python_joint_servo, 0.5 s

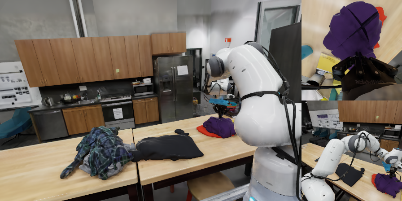R joints -11 40 -25 -95 22 132 21, 582 -368 108, 2 -1 -100, 92 39 1, 10. Camera -208 434 566, 94 -23 -26, -26 -96 -9
arm.servo_j([-0.196, 0.698, -0.432, -1.655, 0.390, 2.311, 0.373])
arm.gripper.move(0.010)

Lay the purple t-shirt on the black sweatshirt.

arm.servo_j([-0.125, 0.495, -0.512, -1.637, 0.278, 2.082, 0.450])
arm.gripper.move(0.001)
